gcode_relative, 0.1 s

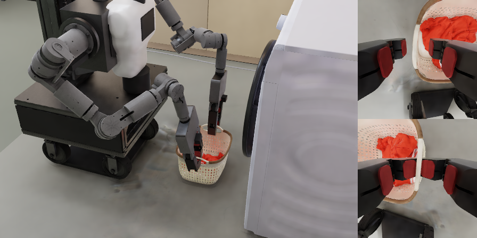R 455 -87 146, 13 27 -96, 11 -96 -25, 1. L 453 184 148, 0 -17 -98, 1 -98 17, 68. Camera 868 -1476 1372, -28 78 -56, 94 34 0

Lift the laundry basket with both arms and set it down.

T1 G91 G1 X-0.2 Y0.4 Z0.1 A0.0 B0.0 C0.0 S0.0
T2 G91 G1 X-0.8 Y-0.4 Z-0.2 A0.0 B0.0 C0.0 S23.7
